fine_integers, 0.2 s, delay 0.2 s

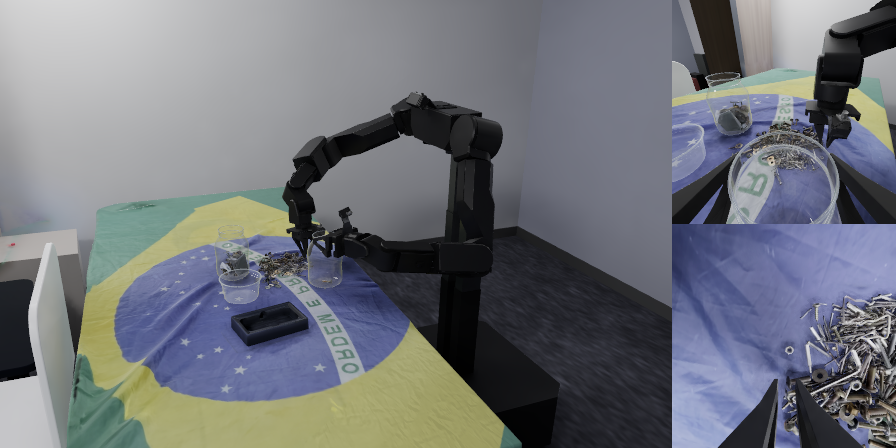R 456 -63 25, -4 14 -99, 95 32 1, 14. L 456 126 150, 50 -86 -8, -87 -50 1, 73. Camera 985 1688 796, -32 -88 -34, -94 34 0
45592,-6329,2474,-17629,-24608,-1317,1409,45595,12605,14984,16621,-9499,15234,7344

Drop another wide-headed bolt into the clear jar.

45614,-6285,2006,-17654,-24576,-1306,1518,45595,12599,14988,16626,-9510,15239,6620
